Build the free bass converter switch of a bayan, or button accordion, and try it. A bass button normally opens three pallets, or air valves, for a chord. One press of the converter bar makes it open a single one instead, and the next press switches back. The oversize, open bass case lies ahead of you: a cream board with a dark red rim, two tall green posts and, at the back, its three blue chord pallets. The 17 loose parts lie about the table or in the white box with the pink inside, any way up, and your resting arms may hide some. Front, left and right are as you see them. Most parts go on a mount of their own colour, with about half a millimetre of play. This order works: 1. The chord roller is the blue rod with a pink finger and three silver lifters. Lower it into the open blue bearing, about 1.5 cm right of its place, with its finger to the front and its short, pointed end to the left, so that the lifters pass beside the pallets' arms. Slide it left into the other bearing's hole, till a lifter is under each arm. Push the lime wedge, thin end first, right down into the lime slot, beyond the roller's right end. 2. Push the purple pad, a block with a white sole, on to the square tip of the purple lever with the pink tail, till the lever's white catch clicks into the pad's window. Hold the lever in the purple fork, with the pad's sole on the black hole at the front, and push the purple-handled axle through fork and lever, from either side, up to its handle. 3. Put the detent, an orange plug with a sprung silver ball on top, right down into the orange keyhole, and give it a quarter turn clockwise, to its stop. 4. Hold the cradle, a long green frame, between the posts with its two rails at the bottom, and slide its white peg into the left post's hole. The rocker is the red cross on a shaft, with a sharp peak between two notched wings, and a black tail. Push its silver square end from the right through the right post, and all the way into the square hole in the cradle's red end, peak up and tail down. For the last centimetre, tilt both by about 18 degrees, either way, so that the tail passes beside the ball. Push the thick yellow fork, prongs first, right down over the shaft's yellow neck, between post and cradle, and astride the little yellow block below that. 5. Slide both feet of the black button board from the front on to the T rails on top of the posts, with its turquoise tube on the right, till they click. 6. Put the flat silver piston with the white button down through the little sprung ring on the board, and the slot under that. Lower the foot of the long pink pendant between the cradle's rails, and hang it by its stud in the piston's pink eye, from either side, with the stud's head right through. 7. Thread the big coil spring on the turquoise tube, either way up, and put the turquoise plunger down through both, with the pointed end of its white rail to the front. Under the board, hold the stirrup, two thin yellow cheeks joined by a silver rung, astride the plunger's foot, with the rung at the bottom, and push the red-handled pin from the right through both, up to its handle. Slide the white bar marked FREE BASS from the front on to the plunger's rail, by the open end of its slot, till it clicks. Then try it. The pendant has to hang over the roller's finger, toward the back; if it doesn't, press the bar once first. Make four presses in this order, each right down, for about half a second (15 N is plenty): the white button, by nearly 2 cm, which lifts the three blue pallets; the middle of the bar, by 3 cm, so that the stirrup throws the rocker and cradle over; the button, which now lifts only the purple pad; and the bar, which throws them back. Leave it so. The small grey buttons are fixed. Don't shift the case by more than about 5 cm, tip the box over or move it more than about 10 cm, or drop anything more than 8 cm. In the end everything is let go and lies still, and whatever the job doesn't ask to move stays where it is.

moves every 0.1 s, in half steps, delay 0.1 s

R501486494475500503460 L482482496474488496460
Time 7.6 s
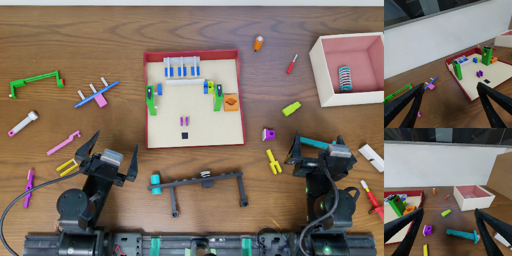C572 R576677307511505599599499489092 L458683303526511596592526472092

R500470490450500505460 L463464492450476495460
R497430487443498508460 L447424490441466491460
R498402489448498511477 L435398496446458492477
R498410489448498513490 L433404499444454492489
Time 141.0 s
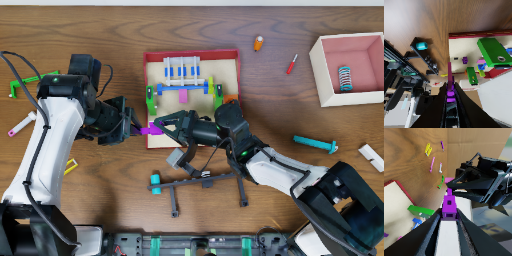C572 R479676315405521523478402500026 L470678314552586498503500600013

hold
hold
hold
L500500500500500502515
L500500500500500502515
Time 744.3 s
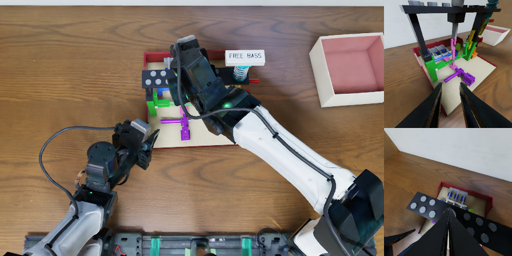C572 R496666344468562571592503539000 L476696313551535579585498447031

R496460507
R484442509
R478424507507496506500
R474408508510496508500
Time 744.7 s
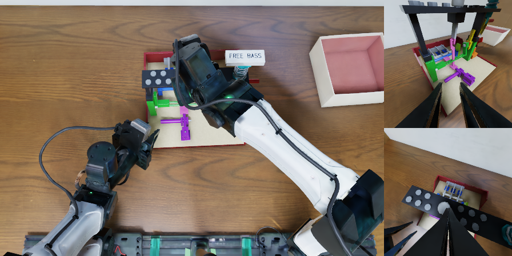C572 R499666342473570566592499538000 L476696313551535579585498447031

R471388512513496513500
R469380512515494514500
R469378512517494516500
R469382510517494516500
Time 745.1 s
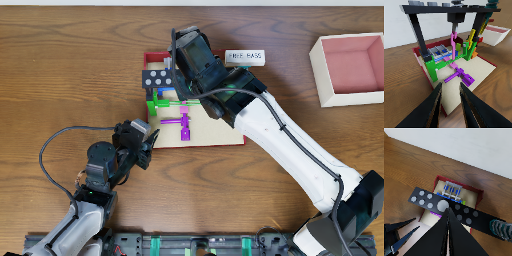C572 R500659341475572565592498538000 L476696313551535579585498447031

R470384508515496514500
R478386507515496514500
R483384511517496516500
R506402510517496516500
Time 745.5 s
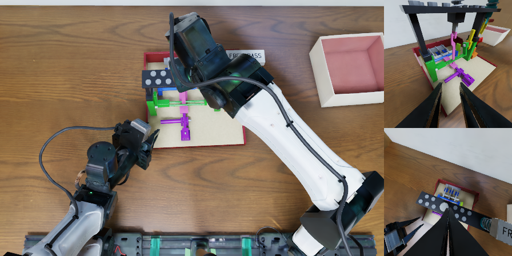C572 R500649342475572565592498538000 L476696313551535579585498447031

R526418510517496516500
R542432505513494513500
R546432496513492513500
R547426492517490516500
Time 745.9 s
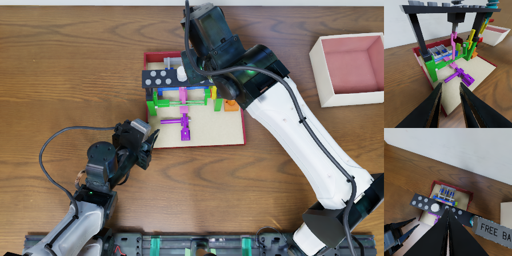C572 R507647344478572566594497535000 L476696313551535579585498447031

R545428490517488516500
R543430491517486514500
R541432493517486514500
R540436495517486514500
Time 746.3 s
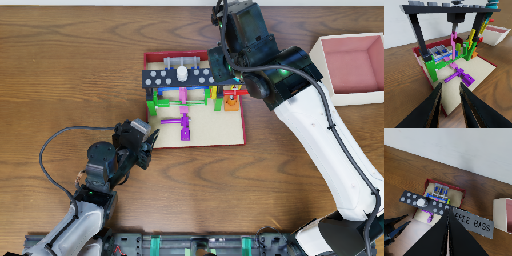C572 R520646344478572566594498533000 L476696313551535579585498447031

R540436495518486512500
R518434494518484512500
R508440493518484512500
R506450493518484512500
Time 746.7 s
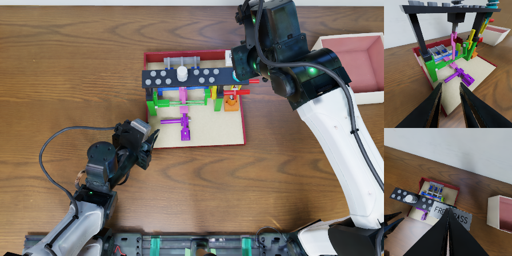C572 R529645345478572565594499533000 L476696313551535579585498447031

R510454494518488512500
R499454496520488511500
R487454495520488511500
R482458496518488510500
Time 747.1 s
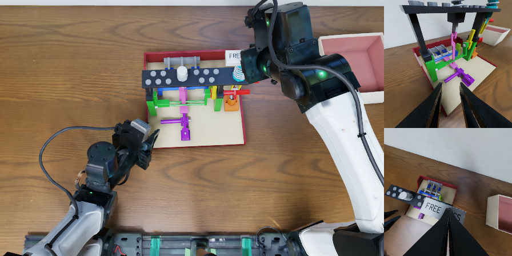C572 R533648345476572566594499534000 L476696313551535579585498447031

R482464496516490510500
R480466496514490509500
R482468496512490509500
R482468498512490509500
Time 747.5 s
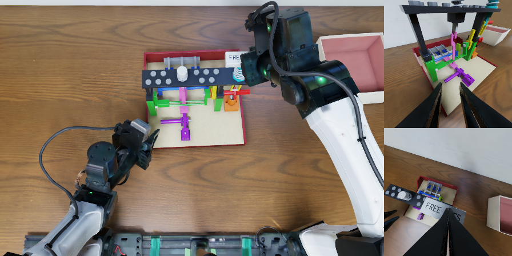C572 R533649344476571567594499535000 L476696313551535579585498447031

R482464498514490509500
R482460496515490507500
R482456496515490507500
R482454498515490507500
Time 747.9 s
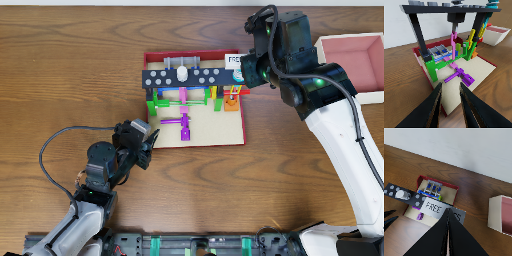C572 R533651344475571566594500535000 L476696313551535579585498447031

R482452498514492509500
R482452498512492509500
R482456498511492507500
R484462498511494507500
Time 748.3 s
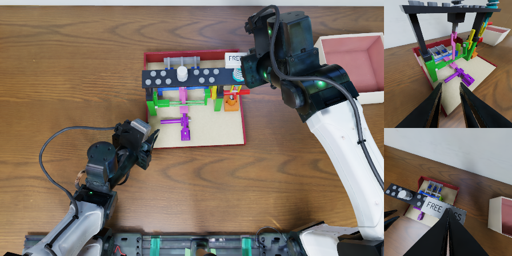C572 R533650344474569567593500537000 L476696313551535579585498447031

R487466501509494506500
R491472502507498504500
R495480503
R498488502
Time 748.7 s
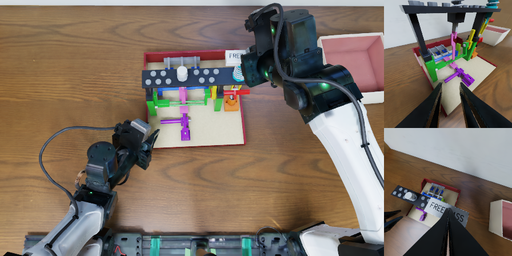C572 R532647344470567569592501539000 L476696313551535579585498447031

R500494502
R500496502
hold
hold
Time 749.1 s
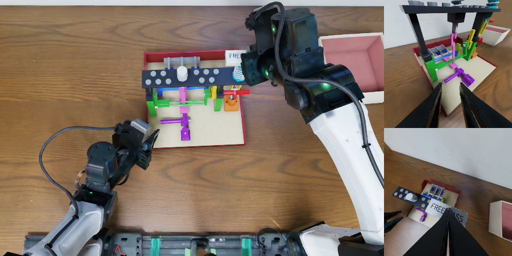C572 R532646344470566569592501539000 L476696313551535579585498447031

hold
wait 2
R494508501502498502500
R486514499503496503500
R489530495
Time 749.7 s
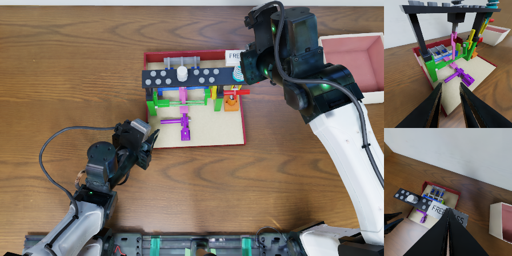C572 R530644345469563571592501539000 L476696313551535579585498447031

R496550489492498498500
R502560490490500498500
R502560492490500498500
R502558490492500498500
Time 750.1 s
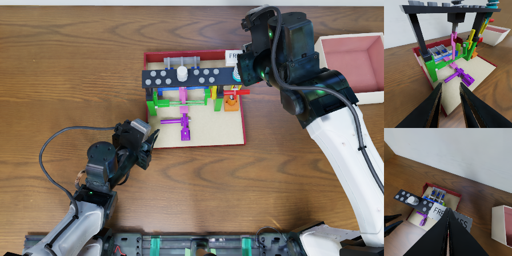C572 R529646346468561572592501540000 L476696313551535579585498447031

R502556490492500498500
R505558489490500498500
R505564489486500497500
R504566491487500495500
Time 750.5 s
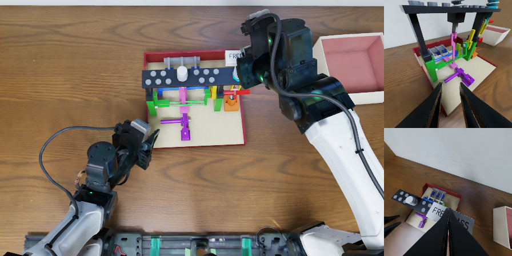C572 R529648346467559574591501540000 L476696313551535579585498447031

R504568491487500495500
R505568489487500495500
R505570489485500495500
R505566489485500495500
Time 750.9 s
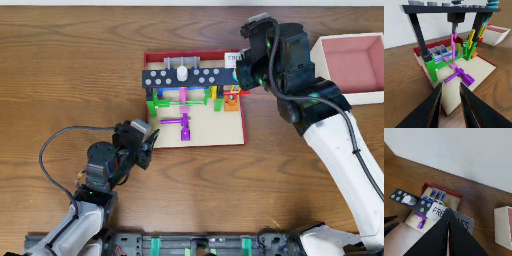C572 R529651346467559574591501540000 L476696313551535579585498447031

R503562488484500497500
R503558488484500497500
R505556489485500495500
R505554489485500495500
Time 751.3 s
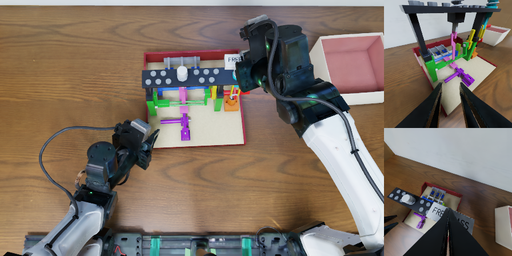C572 R529652346467559574591501540000 L476696313551535579585498447031

R505554489487500495500
R504548491486500497500
R504542491486500497500
R502540492487500495500
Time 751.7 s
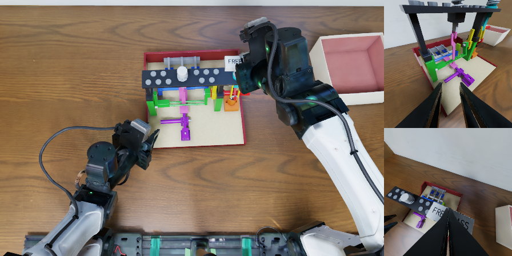C572 R529653346467559574591501540000 L476696313551535579585498447031

R501538494489500495500
R501536494488500497500
R501536494488500497500
R501534494490500498500
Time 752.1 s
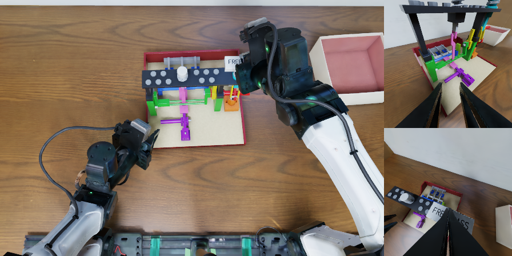C572 R529654345467559573591501540000 L476696313551535579585498447031

R501534496490500498500
R501534496490500498500
R500524498492500498500
R500520498492500498500
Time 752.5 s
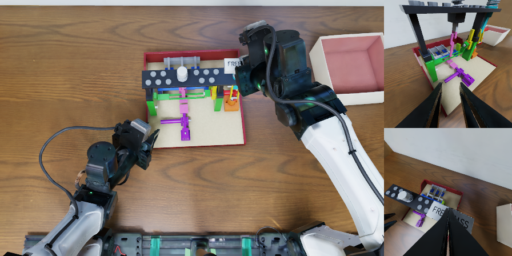C572 R529655345467561572591501540000 L476696313551535579585498447031

R500520498492500498500
R500518500492500498500
R500518500494500499500
R500518500494500499500
R500518498494500499500
R500518498494500499500
R500518500494500499500
R500518498494500499500
R500518498494500499500
R504504501492502498540 L498488508
R509490504492502498540 L498478518
R507476508494502499523 L500462529502502500500
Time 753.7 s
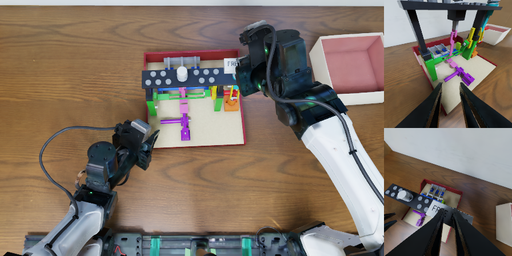C572 R530655344468562571592501540028 L476697313550537578585497447031

R502462511 L504444538508504500500
R503448513502500500500 L503444533508504500500
R503434513503502503500 L504448530506506501500
R501418515509500504500 L500446527506506501500
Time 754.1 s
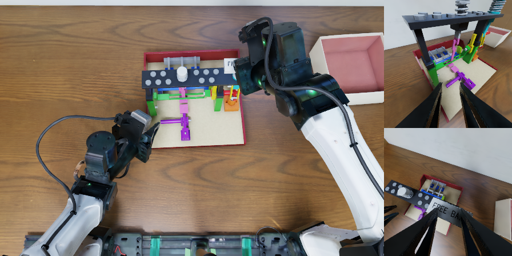C572 R530655343470569566592501540040 L477692317551538577584497446031

R497404514515500505500 L498440526510506502500
R497392514519500508500 L493436513510508500500
R497384512523500509500 L488434499510508500500
R521384505525502508500 L482438478512510501500
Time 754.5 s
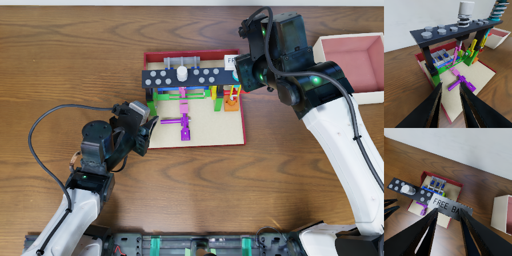C572 R531652342472574561592502540040 L476687319551540576584497446031

R548386494525502508500 L480442463514510501500
R548396498525502508500 L486454470514510501500
R554400485525500506500 L489468465512510501500
R559402472528496504500 L488490454506510501500
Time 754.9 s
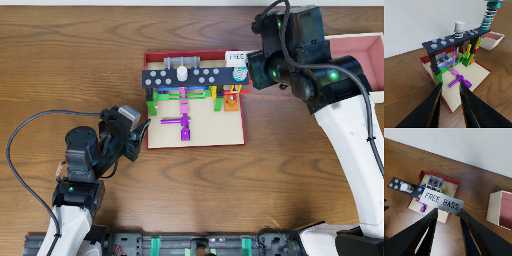C572 R537649340474576559593503537040 L472680314552537577583499444031

R560402470530496503500 L486494452506508501500
R562414462528494502500 L492508453504508501500
R563438457523494499500 L495516456502508502500
R567452455519494498500 L495522458500508502500
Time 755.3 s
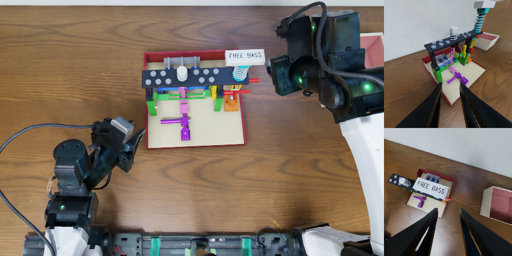C572 R547645335474575561593503536040 L469678307554534577582501443031

R567460457519492498500 L494518464502508500500
R564466461521492498500 L495518466502506500500
R564474463521490498500 L498520465500508500500
R540466476523490497500 L500516473500506500500
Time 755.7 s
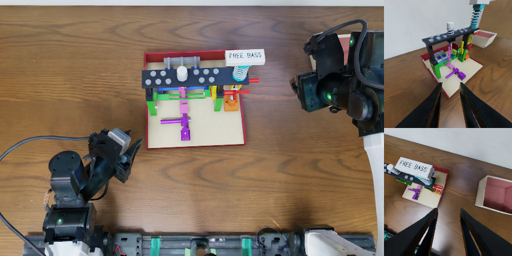C572 R560649327476578558594504534040 L468680302554534577581501442031

R537470480525490497500 L502512484502506500500
R543478481525490497500 L504510491
R558486480525494497500 L502514492
R539472490528490496500 L501512494
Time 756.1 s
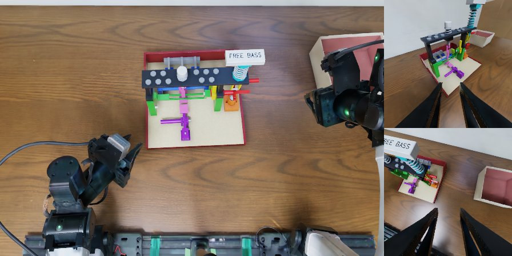C572 R569655322475579556594506534040 L468680300555533577581502441031

R535476489528490496500 L501512494
R541482489530492494500 L501508496
R549490484530494494500 L500504498
R537478492530492492500
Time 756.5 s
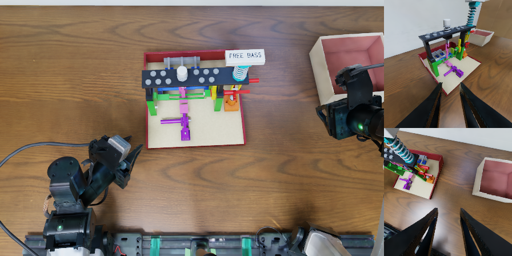C572 R577662317473578556594509532040 L468682300556534576580502440031

R528474494530490492500
R525470497533492491500
R526470495531494490500
R523466499531494490500
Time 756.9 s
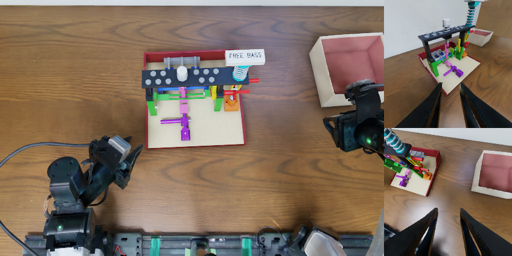C572 R581668313472576558594511532040 L468682299556533575580502440031

R522462503529494488500
R519460506527494488500
R517458508527494488500
R519458508527496488500
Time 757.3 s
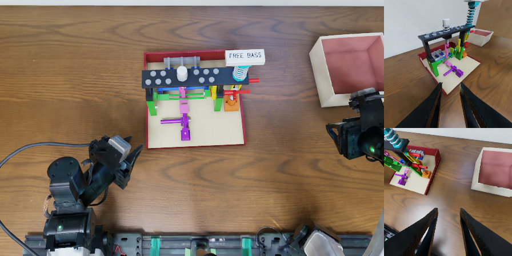C572 R584671311470575559594511533040 L468682299556533575580502440031

R519460508528496486500
R519460508528496486500
R516456510526496485500
R513452513526496485500
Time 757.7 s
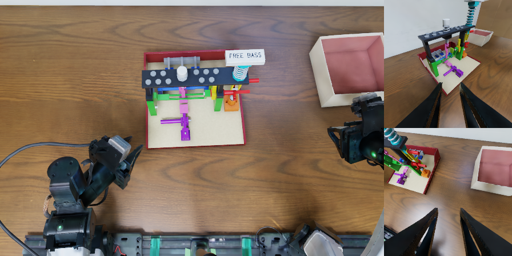C572 R585672310470574560594512533040 L468682299556533575580502440031

R513450515524496485500
R513450515523496487500
R513450515523498487500
R513450517523498487500
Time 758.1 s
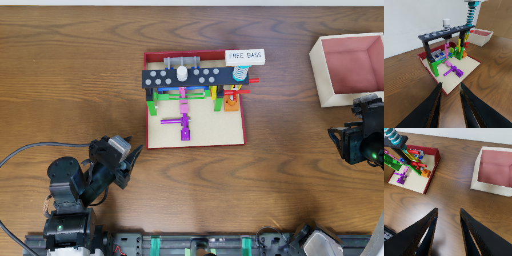C572 R585672310470573561594511533040 L468682299556533576580502440031

R509454514519498488500
R506464510512498490500
R506474510510498494500
R505484505505500495500
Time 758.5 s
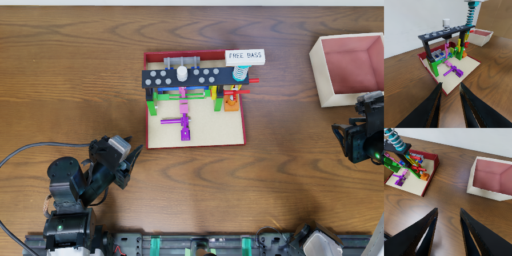C572 R586668311472570566594504535040 L468682299556533576580502440031

R503492503
R502494500
R502498500
hold
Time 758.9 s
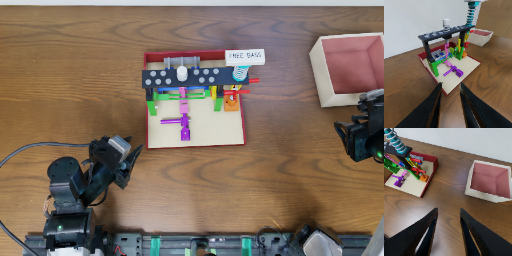C572 R587666312473568568594502535040 L468682299556533576580502440031

hold
hold
hold
hold
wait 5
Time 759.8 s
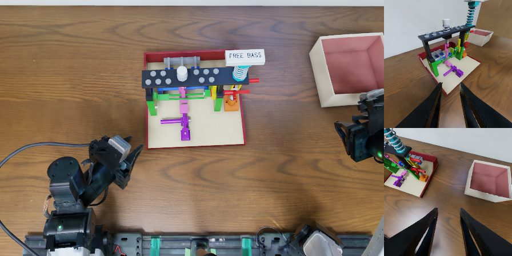C572 R587666312473569568594502535040 L468682299556533576580502440031

hold
hold
hold
hold
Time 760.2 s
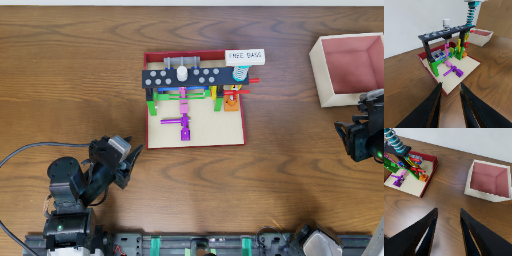C572 R587666312473569567594502535040 L468682299556533576580502440031

done
